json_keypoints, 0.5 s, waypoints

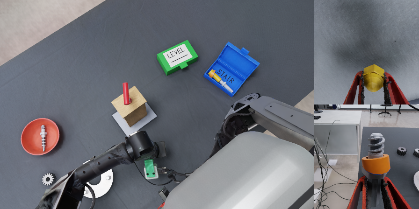R 125 150 176, 2 96 -26, 100 -2 1, 13. L 289 29 48, -7 -9 -99, 54 83 -11, 25. Camera 222 61 919, 21 -17 -96, -63 -77 0
{"right": {"points": [121.8, 34.3, 207.9, 108.1, 150.4, 176.1, 141.3, 149.7, 176.4]}, "left": {"points": [297.4, 40.1, 167.4, 301.6, 47.4, 45.7, 277.4, 10.4, 50.8]}}

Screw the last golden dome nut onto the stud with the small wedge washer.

{"right": {"points": [121.8, 34.3, 207.9, 114.7, 150.3, 176.2, 134.7, 149.8, 176.4]}, "left": {"points": [288.9, 56.3, 207.4, 276.4, 54.3, 87.1, 285.8, 25.8, 90.4]}}
